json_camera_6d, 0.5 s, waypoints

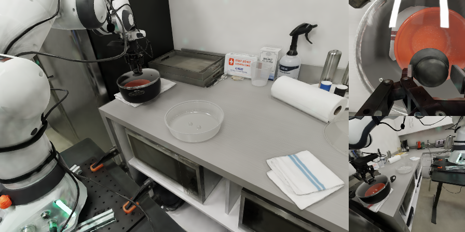R -209 -256 1140, 12 82 56, -79 -26 55, 52. Camera 578, -12 -81 -57
{"arm": {"position": [-0.209, -0.256, 1.140], "rotation": [-0.599, 0.513, -0.615, -0.791, -0.261, 0.553], "gripper": 0.052}}

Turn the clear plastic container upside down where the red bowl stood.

{"arm": {"position": [-0.204, -0.278, 1.111], "rotation": [-0.597, 0.517, -0.613, -0.792, -0.262, 0.551], "gripper": 0.072}}
